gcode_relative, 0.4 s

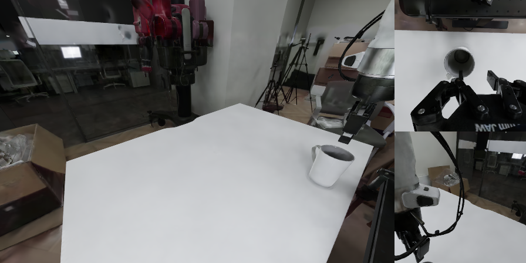R 296 -135 207, -2 -9 -100, -2 100 -9, 50. Camera 292 400 426, 68 -53 -51, -62 -78 -1

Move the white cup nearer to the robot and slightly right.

G91 G1 X-0.7 Y0.5 Z-0.3 A0.0 B0.0 C0.0 S49.7
